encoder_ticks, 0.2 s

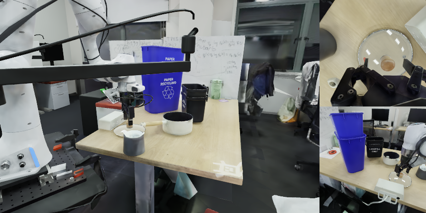R joints -9 14 15 -145 -11 157 29, 451 61 59, -2 -1 -100, 25 97 -2, 86. Camera -32 -777 434, 61 74 -29, 77 -64 1
1949,2212,2218,400,1926,3835,2377,86

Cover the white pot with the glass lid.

1957,2244,2208,413,1908,3864,2393,86
